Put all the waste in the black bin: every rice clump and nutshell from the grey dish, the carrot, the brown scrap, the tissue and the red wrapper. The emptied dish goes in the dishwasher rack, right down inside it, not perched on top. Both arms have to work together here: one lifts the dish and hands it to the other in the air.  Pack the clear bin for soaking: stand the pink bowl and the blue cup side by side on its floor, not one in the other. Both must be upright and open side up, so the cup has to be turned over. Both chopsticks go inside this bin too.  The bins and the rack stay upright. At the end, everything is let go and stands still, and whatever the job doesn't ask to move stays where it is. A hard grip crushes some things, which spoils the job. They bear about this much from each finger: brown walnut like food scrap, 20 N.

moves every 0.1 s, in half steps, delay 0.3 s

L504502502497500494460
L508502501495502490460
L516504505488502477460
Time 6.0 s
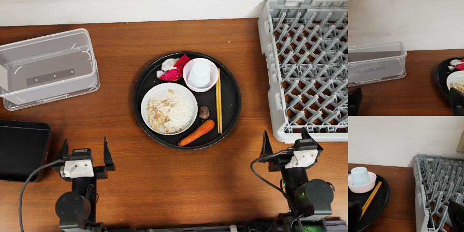C568 R570677311495506600600494506094 L443677306491507599599507508095

L521500506485502465466
L523490506484500455478
L523480506486496449494
L525482508483492447500
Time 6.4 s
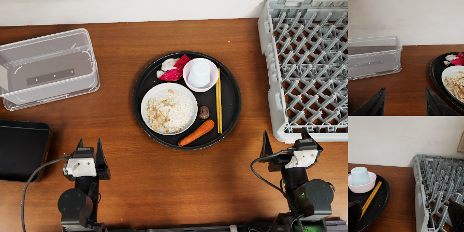C568 R570677311495506600600494506094 L447681306496517599600500504028

L527482510481490445500
L523484512479486446500
L523484512479484448500
L525486514479482448500
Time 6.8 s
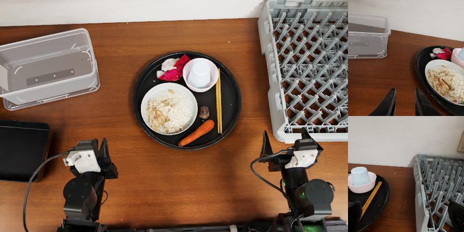C568 R570677311495506600600494506094 L453683307503531595598478504022

L527486514479482448500
L527488514478480450500
L529488516476478452500
L532490517476476452500
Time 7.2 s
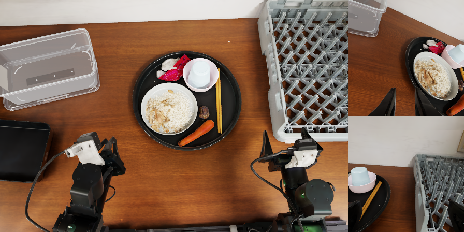C568 R570677311495506600600494506094 L458686308508546589590458514022

L532490517474472454500
L532492517474470456500
L534492519474468458500
L534494521472466460500
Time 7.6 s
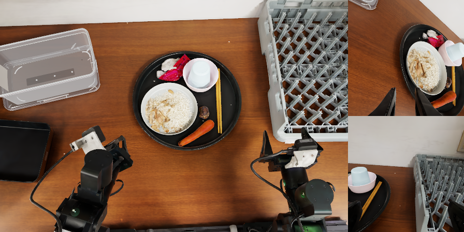C568 R570677311495506600600494506094 L464689309512560579578444530022

L534496521471464462500
L536498523473462464500
L540500521473460466500
L542502522471458468500
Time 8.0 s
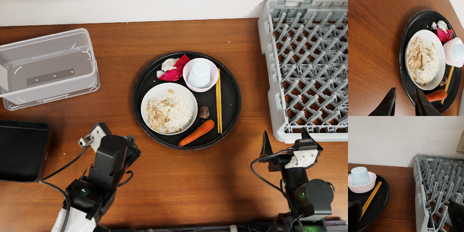C568 R570677311495506600600494506094 L470693310514573566563442552022

L542504522471456472500
L544508524472454474500
L544510522474456478500
L532502521484464483500
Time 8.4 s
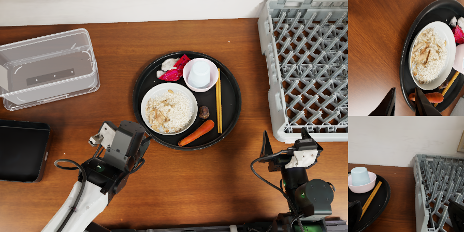C568 R570677311495506600600494506094 L477697311512584553545448572022

L528500520491474487500
L528498518495480490500
L528502518495484492500
L523500516495488494500
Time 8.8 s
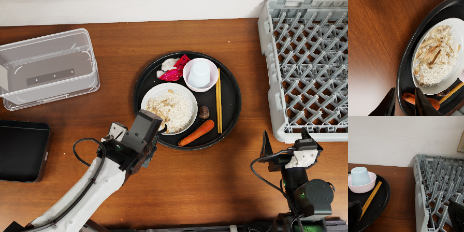C568 R570677311495506600600494506094 L482700313510590543529456585022

L519498516497488494500
L517494515500492496500
L517494515502494496500
L519494516
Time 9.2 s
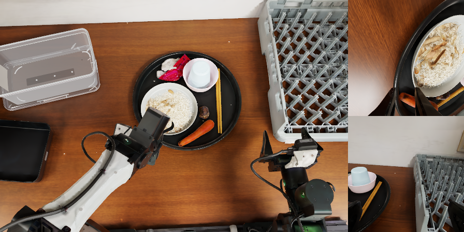C568 R570677311495506600600494506094 L485703314510591540524459588022

L521496516
L520494518504498496500
L514490519506498497500
L512486519506498497500
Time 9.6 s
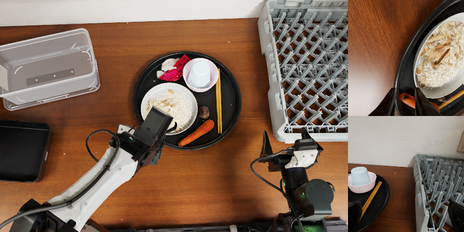C568 R570677311495506600600494506094 L486704314509592538523461589022

L512484519506498495500
L512484519506498497500
L512486517506498497500
L512486517506498497500
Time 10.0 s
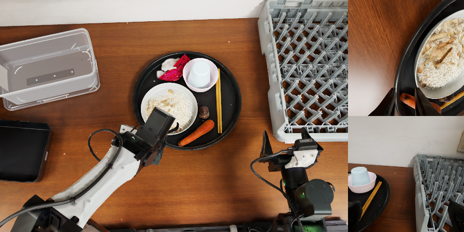C568 R570677311495506600600494506094 L487705314509592538523461589022

L510486517506496497500
L510486517506496497500
L510486517506496497500
L510486517506496497500
L510486517506498497500
L505488514506498497500
L501492510
L501494508
L501494506
L501494506
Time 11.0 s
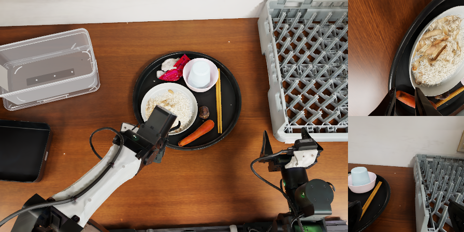C568 R570677311495506600600494506094 L488704315510592539522460589022

L501494506
L501494506
L501494506
L501494506
L499496506
L498496504
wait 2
L501508506
L503516510
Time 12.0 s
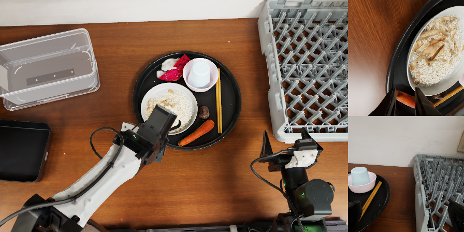C568 R570677311495506600600494506094 L488703316511591540522459588022

L505536514496500502500
L505548514494500505500
L503548512492500505500
L501540510494500505500
L501532510
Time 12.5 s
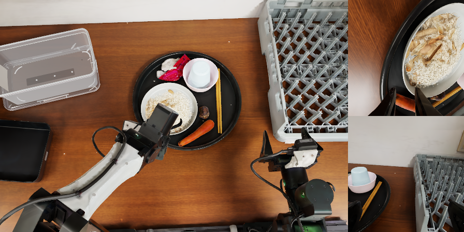C568 R570677311495506600600494506094 L490708319511591540522459588022

L501526508
L499522506
L496520504
L494522505
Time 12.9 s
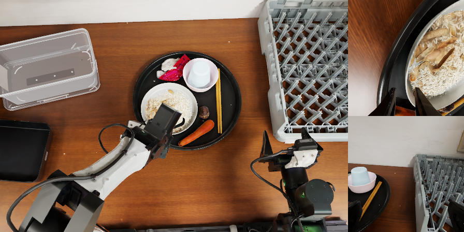C568 R570677311495506600600494506094 L491712320510592539522460589022

L494524505
L492522503
L492518499494500505500
L490514499
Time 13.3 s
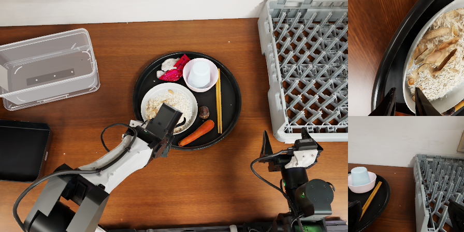C568 R570677311495506600600494506094 L492714322510591540522459589022

L492512499
L490510499
L490508499
L490508499
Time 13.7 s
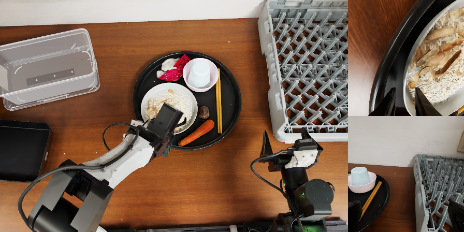C568 R570677311495506600600494506094 L492716322510592539522460589022

L490508499
L490508497
L490508497
L490508499
L490508499
L490508497
L490508497
L490510497
L490510497
L490510497
L490510497
L490510497
L490508497
L492506499
L494504497
L496504496
L496504496
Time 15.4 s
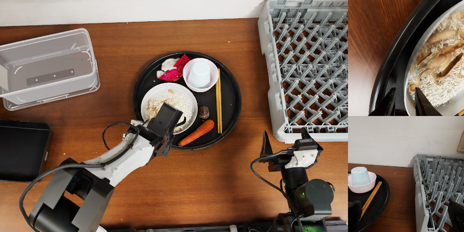C568 R570677311495506600600494506094 L492716322509592538521461589022

L496502496
L496502496
L496502496
L496502496
L496504496498502500478
L496502498500502500478
L498502498
L500502496
L500502496
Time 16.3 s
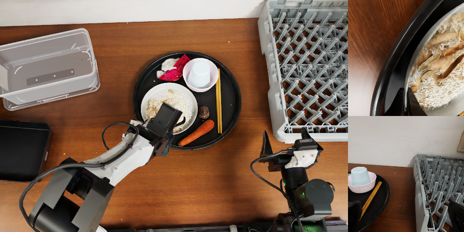C568 R570677311495506600600494506094 L491717322509592538522461589002

L500502496
L500502496
L500502496
L500502496
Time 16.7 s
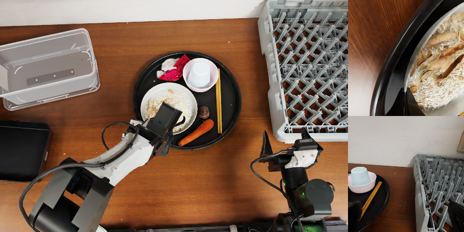C568 R570677311495506600600494506094 L491717322509592538522461589002

L500502496
L500502496
L500502496
L500502496
L500502496
L500496496
L500490496502500498499
L500470498506500495499
L500454498508500495499
L500430504511500493499
L503410512515500491499
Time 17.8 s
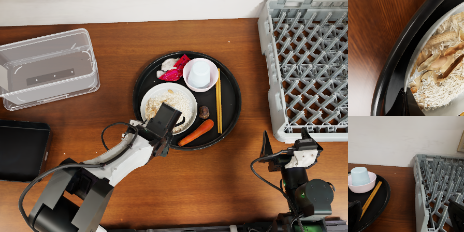C568 R570677311495506600600494506094 L491717321509592538522461589002

L493410511515500491499
L483412514515500491499
L465424511515500493499
L448438505514502495499
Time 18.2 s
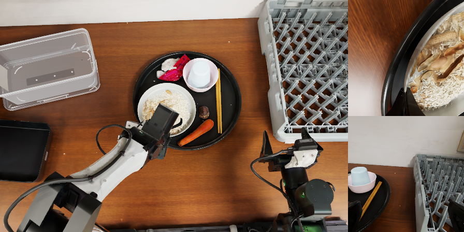C568 R570677311495506600600494506094 L489709318510592538522460589002

L435454494510502497499
L428470482504504500499
L430474480504508502499
L432472482506510501499
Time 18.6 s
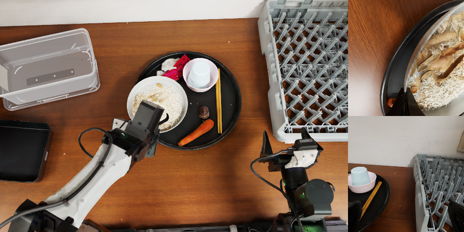C568 R570677311495506600600494506094 L479701318511590543519456588002

L432470480508512501499
L432470480508512503499
L432472480506512503499
L434474482506514503499
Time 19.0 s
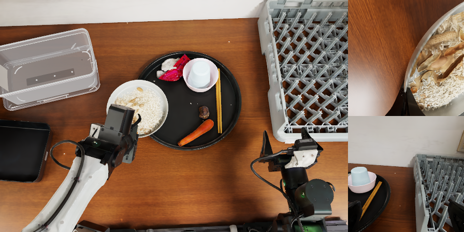C568 R570677311495506600600494506094 L465700314509590542519457588002

L434474482506514503499
L434474480506514503499
L436474479506516503499
L436474481506516503499
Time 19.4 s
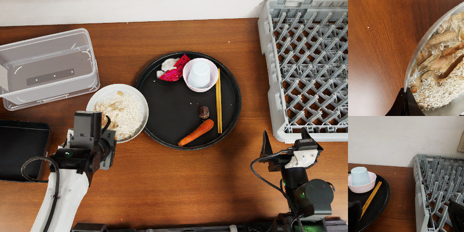C568 R570677311495506600600494506094 L451698309506591542520458588002

L436474483508518503499
L435470488510518503499
L435466492510520505499
L433462496512520505499
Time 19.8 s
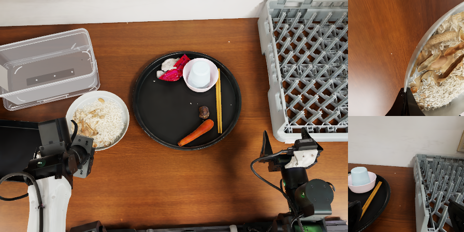C568 R570677311495506600600494506094 L435698302505592539520461590002

L428458502513520507499
L426460502513520507499
L424462503513520507499
L422464503511518507499
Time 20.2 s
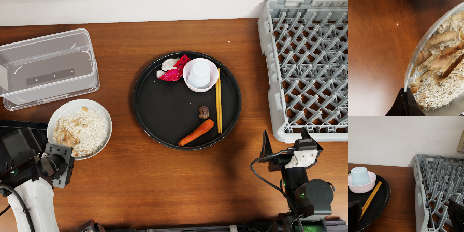C568 R570677311495506600600494506094 L424697297504592538522462590002

L422464503511518507499
L418466503511516509499
L416468503511516509499
L416470501511514507499
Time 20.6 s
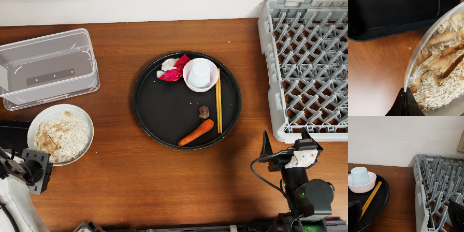C568 R570677311495506600600494506094 L411696293504593537525464590002

L414472501509514507499
L412474504509514507499
L412476504509514507499
L412480504509512507499
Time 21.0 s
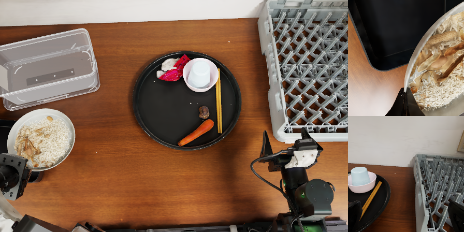C568 R570677311495506600600494506094 L398696290503593535528465590002

L410482504508510505499
L410482504506510505499
L408486506506508505499
L408488506507508507499
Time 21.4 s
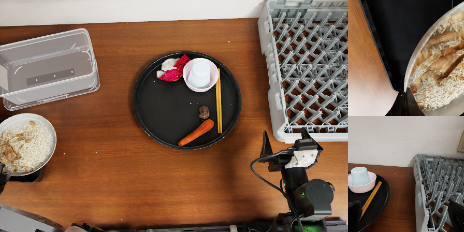C568 R570677311495506600600494506094 L382696287503594534531467589002

L410490504505508506499
L436488506505506506499
L442488507505506506499
L447488509505504506499
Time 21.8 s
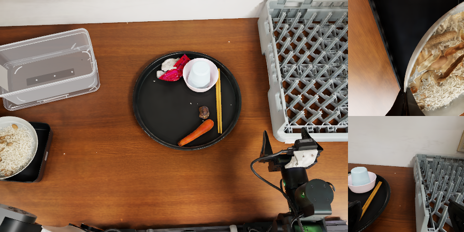C568 R570677311495506600600494506094 L370698286503594533533468589002

L440488507505502506499
L452490506504502504499
L459488508504502504499
L465488509506502503499
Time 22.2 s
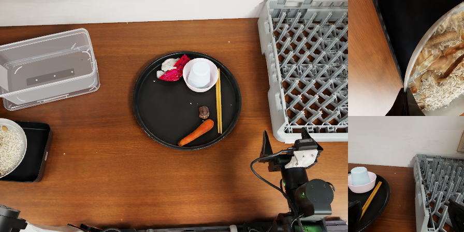C568 R570677311495506600600494506094 L361699285502595532535469588002

L467488509506502503499
L468488507506500501499
L469488509506500501499
L473486510506500503499
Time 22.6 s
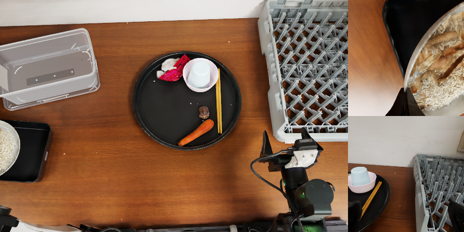C568 R570677311495506600600494506094 L358700285502595532536469588002

L475486510506500503499
L477486510506500501499
L479486510506500501499
L483486510506500501499
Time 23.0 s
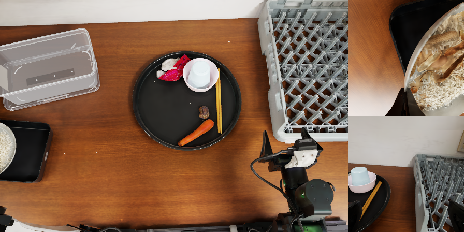C568 R570677311495506600600494506094 L355700285503595532536469588002

L485484511506500503499
L485484511506500503499
L487484511506500501499
L487484511506500501499
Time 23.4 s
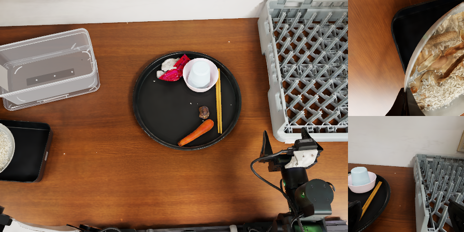C568 R570677311495506600600494506094 L354700285503595532536469588002

L487484511506500503499
L487484511506500503499
L489486511506500501499
L489486511506500501499
L489484511506500501499
L489484511506500501499
L487486511506500501499
L487484511506500501499
L487484511506500501499
L487484511506500503499
L487484511506500503499
L489486511506500501499
L489486509506500501499
L489486511506500501499
L491486511506500501499
L491486511506500501499
L491486511506500501499
L491486511506500501499
L491486511506500501499
L491482511505502506499
L491482511505504510499
L497478512502508518499
L497470514501514530499
L505458514495518539499
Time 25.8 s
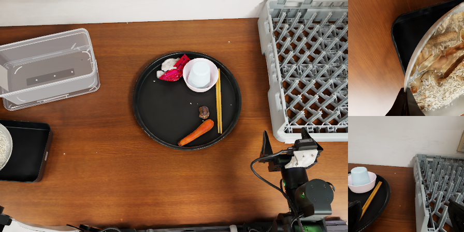C568 R570677311495506600600494506094 L353699285501595532536469588002

L511444513492520547499
L509440515492522551499
L511444511490522551499
L511450507488522549499
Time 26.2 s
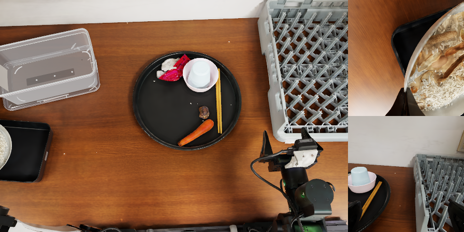C568 R570677311495506600600494506094 L351696286487594533546477585002

L510452505486522549499
L513454507486522551499
L515454509484520552499
L519458510482520550499
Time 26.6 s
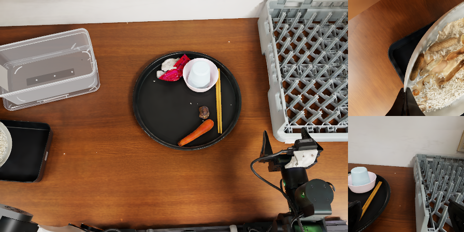C568 R570677311495506600600494506094 L351689288466588533560493579002

L521462510482518550499
L523466508480518550499
L525468506480516550499
L525466506478516552499
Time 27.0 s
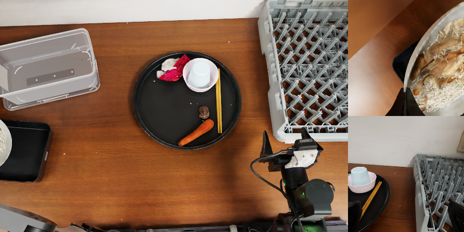C568 R570677311495506600600494506094 L352684291448578534569515571002

L523466506478514552499
L525466506478514552499
L524468504480514552499
L528470500480512552499
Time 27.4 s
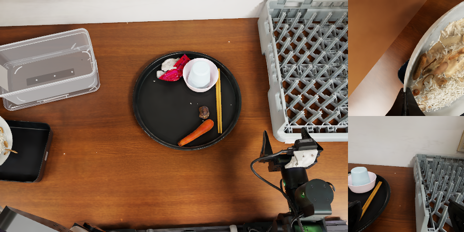C568 R570677311495506600600494506094 L356680294433565536570538561002

L530472499480510552499
L536476499480508552499
L538478497482508552499
L541482492482506552499
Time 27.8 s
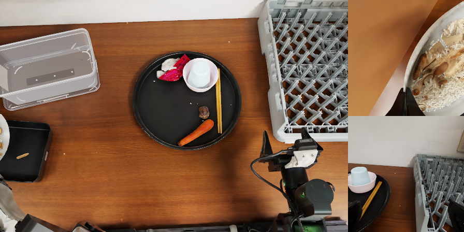C568 R570677311495506600600494506094 L360676297420544541560563549002

L543482490482504552499
L543486488484500548499
L539492487485498539499
L533498483487496533499
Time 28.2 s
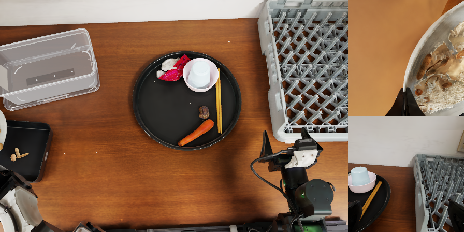C568 R570677311495506600600494506094 L365673299414524545544579543002

L523500484490494521499
L521504486491494517499
L521504486495496516499
L523504488495496516499
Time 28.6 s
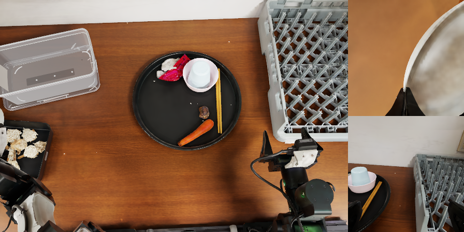C568 R570677311495506600600494506094 L370670298412509547529588538002

L521514488493496513499
L519514490493496513499
L517514488495494510499
L513514491494494505499
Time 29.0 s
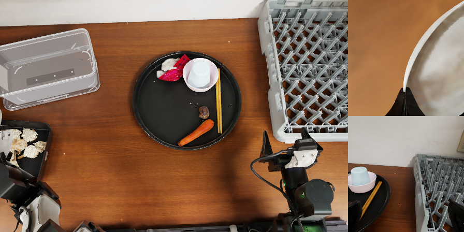C568 R570677311495506600600494506094 L372668298412498548518591537002

L509516489496494500499
L505512490
L505512490
L505510490
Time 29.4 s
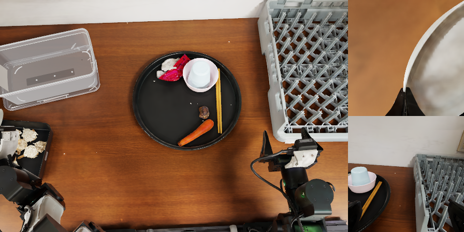C568 R570677311495506600600494506094 L374669298412496548515593534002

L507508487
L507508487
L507508487
L507508489
L507508489
L505508488
L505508490
L507508489
L507508489
L505508490
L507508489
L507508489
L507508489
L507508489
L507508489
L503504490
L503502492
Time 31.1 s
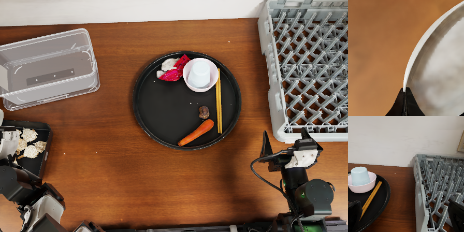C568 R570677311495506600600494506094 L374669298412497548515593534002

L503502492
L503502492
L503502492
R498500502500500500460 L510498495
R496498502500498500460 L516494499
R495496506500498500467 L531480505
